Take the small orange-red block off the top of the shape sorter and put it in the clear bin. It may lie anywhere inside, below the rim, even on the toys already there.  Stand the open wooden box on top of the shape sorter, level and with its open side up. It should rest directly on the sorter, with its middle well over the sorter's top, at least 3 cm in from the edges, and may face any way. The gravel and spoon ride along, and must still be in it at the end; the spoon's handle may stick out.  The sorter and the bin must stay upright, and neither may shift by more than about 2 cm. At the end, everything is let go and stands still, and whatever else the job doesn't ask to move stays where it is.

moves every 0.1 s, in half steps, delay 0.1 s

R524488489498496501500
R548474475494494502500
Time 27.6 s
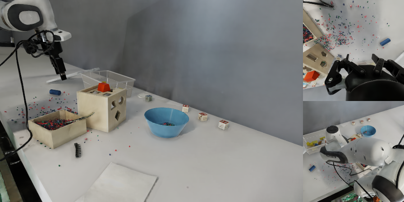C519 R398554465511597520438491578088e339447354

R571462465492490503500
R587452457489488502500
R593450455489486502500
R591452456488486503500
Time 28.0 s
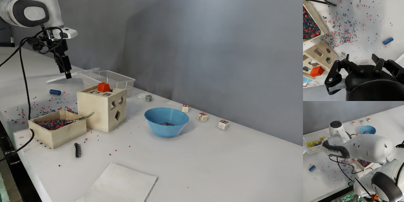C519 R406551460509598518436492576088e340446354

R591458456488486503500
R592462458486486504500
R592468458486486504500
R595472459485486503500
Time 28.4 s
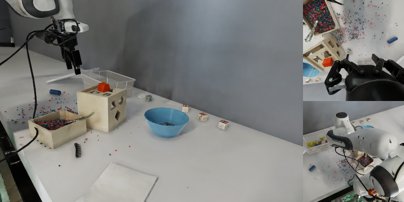C519 R418545454506599515432494573088e342446355

R597476458485486503500
R597478458486486504500
R598482456486486504500
R600484455486486504500
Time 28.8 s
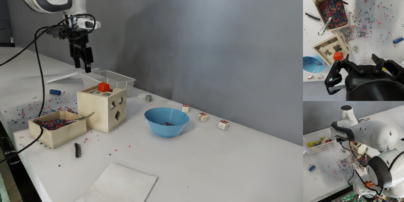C519 R431541448504599510428496569088e346444359

R597488458486486504500
R574490468488488503500
R564494474489490502500
R556496475489490502500
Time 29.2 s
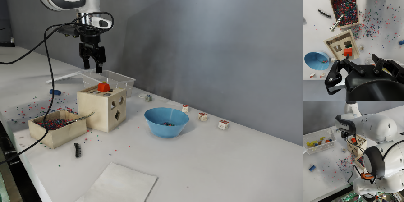C519 R443541442502600506425498566088e353443364

R551496476489490502500
R548494475492492503500
R543494479492492503500
R537494480494494502500
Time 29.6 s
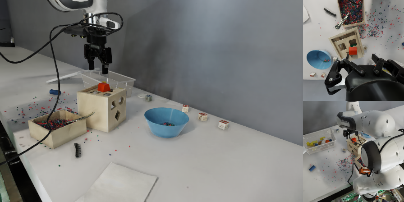C519 R448541440501600504423499564088e356443366

R533494481493494500500
R531494482493494500500
R530492480493494500500
R530492480494494502500
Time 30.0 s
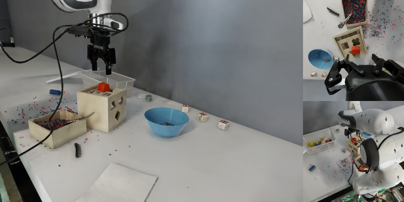C519 R452541439501600502422499562088e358443368

R525492483496494501500
R520494487496496501500
R514494488
R512492489
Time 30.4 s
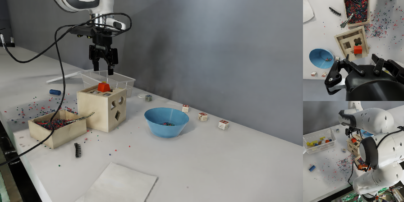C519 R453541438500600502421499562088e359443369

R512492489
R512492489
R511492491
R508496494
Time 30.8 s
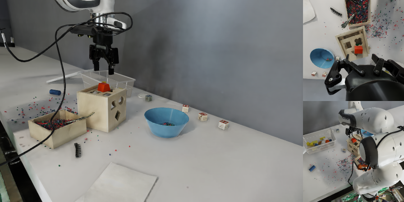C519 R454541437501600501421500561088e359443369

R505498497
hold
hold
hold
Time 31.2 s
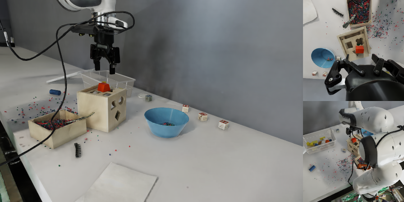C519 R455540436500600500421500561088e360443369

hold
hold
R496522501500500500478
R494540502500502500478
R491554501500502500481
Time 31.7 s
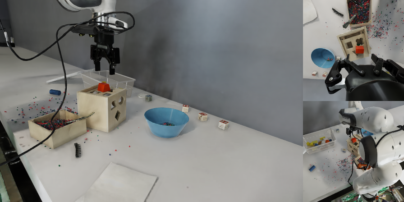C519 R455541436500600499421500561075e361443370

R495548503502502499491
R499544506
R500538507504502495500
R500534507504502495500
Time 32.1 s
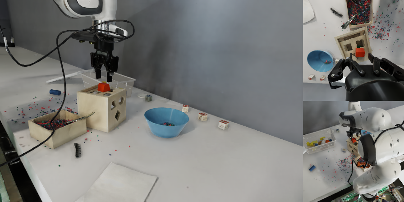C519 R454547436498600498421500561066e362443371

R499532506504502495500
R499528506504502495500
R499528506504502495500
R499528506504502495500
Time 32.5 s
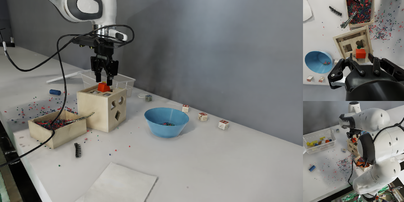C519 R454551436498600498420500561066e363443372

R499526506504502495500
R499520506505502497500
R502514506505502497500
R502510506505502497500
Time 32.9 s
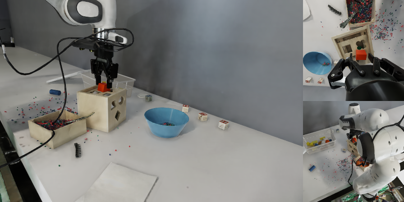C519 R454553436498600498420500561066e364443373

R502508506504502495500
R502508506504502495500
R502508506504502495500
R498506504
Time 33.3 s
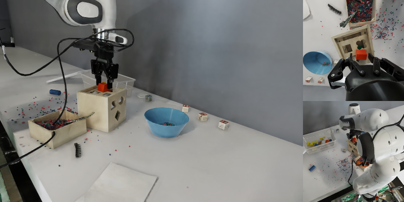C519 R454554436500600499420501561066e364443373

R497504502
R497500502
R497498502
R497496502
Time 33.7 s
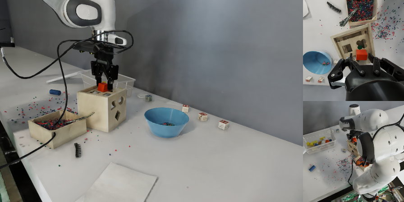C519 R455555436500600499420501561066e364443373

R496496501
R496496501
R496496501
R496498501
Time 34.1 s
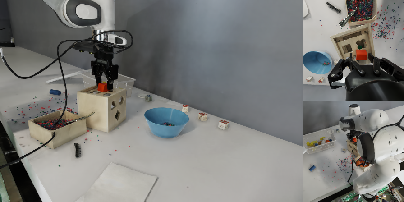C519 R455555436501600499421501561066e364443373

hold
hold
hold
hold
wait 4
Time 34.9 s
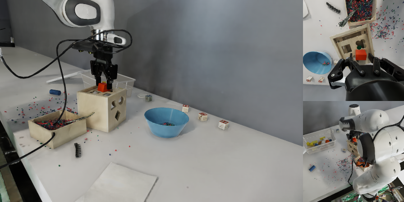C519 R454554436501600500421501561066e363443372

R500500500501500502460
R500502500501500502460
R500502500501500502460
R500502500501500502460
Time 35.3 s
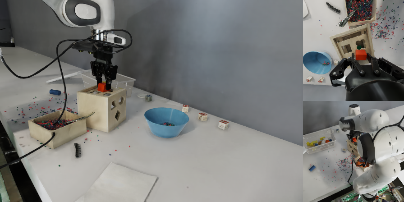C519 R454554436501600500421501561044e363443372

R500502500501500502460
R500502500501500502461
R500502500501500502461
R500502500501500502461
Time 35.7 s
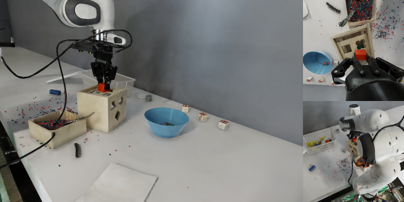C519 R454554436501600500421501561039e363443372

R501480502
R501460502
R493436529
R485418553
R475434579
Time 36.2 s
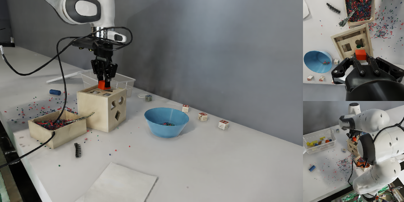C519 R454551438500600500421500561039e362443372

R470462592
R469488598
R479502574
R485508575
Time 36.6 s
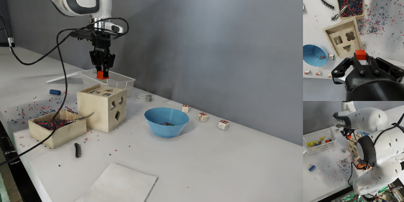C519 R448545452501600501420500560039e362443374

R486508581
R484508592
R488506580
R488506583
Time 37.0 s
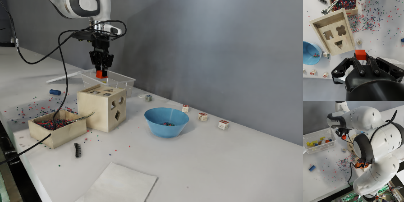C519 R445546461500600501420500561039e365443378

R488508587
R485508596
R489506582
R487508585
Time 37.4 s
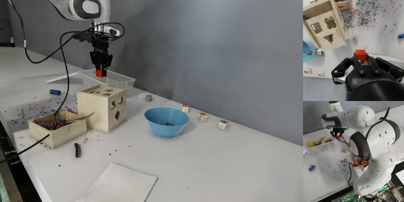C519 R442548473500600500420500560039e369445384

R486508588
R483508598
R488506583
R487508585
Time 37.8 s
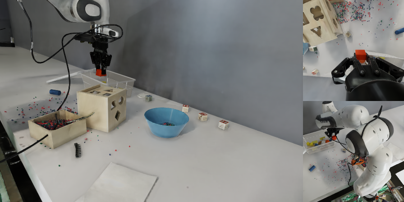C519 R439549483500600501420500561039e372446390

R488508587
R486508595
R490508579
R488508580
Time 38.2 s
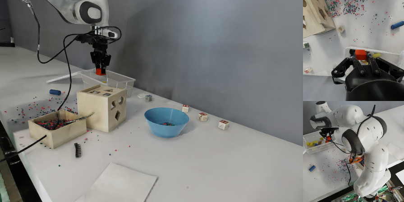C519 R435550495500600502421498561039e375449396

R488508583494502499490
R487508593493502497490
R492506575493502497490
R493512577492500496490
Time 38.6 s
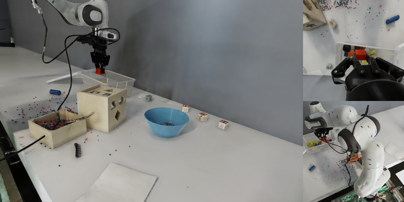C519 R431552507498600503421497561039e378452403

R495518580492500496490
R492522589494500494490
R495518573494500494490
R496534567494502494490
